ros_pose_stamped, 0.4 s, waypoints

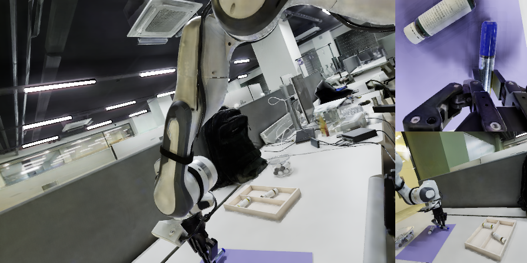R 608 171 23, -1 1 -100, 99 -12 -1, 17. Camera 128 487 425, 70 -71 -5, -67 -64 -39
pose: {position: {x: 0.6076, y: 0.1710, z: 0.0229}, orientation: {x: -0.748, y: -0.664, z: 0.002, w: 0.005}}
gripper: {position: 0.0166}

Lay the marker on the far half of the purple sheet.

pose: {position: {x: 0.6169, y: 0.1753, z: 0.0160}, orientation: {x: -0.756, y: -0.654, z: 0.001, w: 0.001}}
gripper: {position: 0.0000}
